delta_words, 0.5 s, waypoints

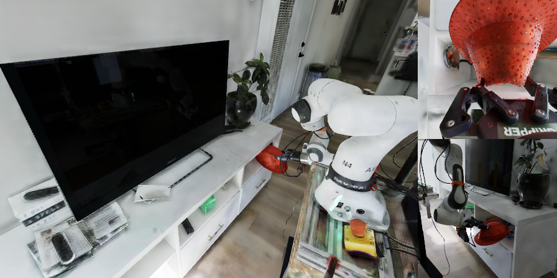R 504 835 1134, -69 36 62, -66 1 -75, 76. Camera 744, 1 54 84, 100 -3 0

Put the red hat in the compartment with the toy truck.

R left 67 down 6 away 56 cw 8 tipleft 1 close 39
